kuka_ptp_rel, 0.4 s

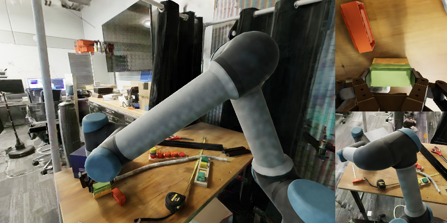R joints -314 -116 -99 -48 80 232, 570 332 41, 21 -3 -98, 13 99 0, 60. Camera 16 471 461, 73 -64 -24, -66 -75 -1

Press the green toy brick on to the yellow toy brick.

PTP_REL {A1 -3.03, A2 -2.93, A3 6.37, A4 -8.73, A5 7.36, A6 -2.56}
GRIP(20.3)
